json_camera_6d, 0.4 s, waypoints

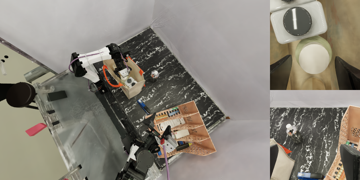R 132 151 567, 64 -71 29, 73 68 7, 91. L -86 -107 924, 31 78 54, -87 47 -18, 61. Camera 1044, 0 -25 -97
{"right": {"position": [0.132, 0.151, 0.567], "rotation": [0.245, -0.168, -0.955, 0.727, 0.684, 0.066], "gripper": 0.091}, "left": {"position": [-0.086, -0.107, 0.924], "rotation": [0.391, 0.413, -0.822, -0.866, 0.468, -0.177], "gripper": 0.061}}

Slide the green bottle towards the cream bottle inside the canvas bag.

{"right": {"position": [0.132, 0.151, 0.566], "rotation": [0.245, -0.167, -0.955, 0.727, 0.684, 0.067], "gripper": 0.091}, "left": {"position": [-0.087, -0.102, 0.941], "rotation": [0.364, 0.427, -0.828, -0.869, 0.476, -0.136], "gripper": 0.061}}
